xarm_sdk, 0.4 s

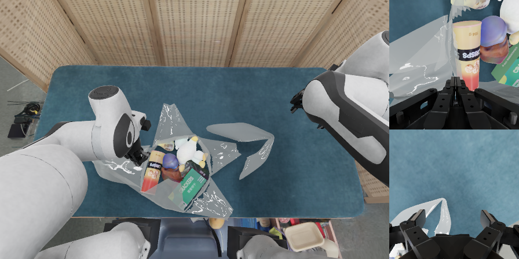R 440 -324 271, 0 0 -100, -52 -85 0, 85. L 280 226 132, -31 -7 -95, -22 -97 14, 2. Camera 139 16 881, 35 2 -94, 8 -100 1
right.set_servo_cartesian([440.0, -323.7, 271.1, 180.0, 0.2, -31.4])
right.set_gripper_position(849)
left.set_servo_cartesian([279.9, 226.0, 132.3, 171.4, 16.6, -15.2])
left.set_gripper_position(16)

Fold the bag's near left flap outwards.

left.set_servo_cartesian([279.2, 148.5, 153.3, 174.8, 13.2, -21.6])
left.set_gripper_position(0)
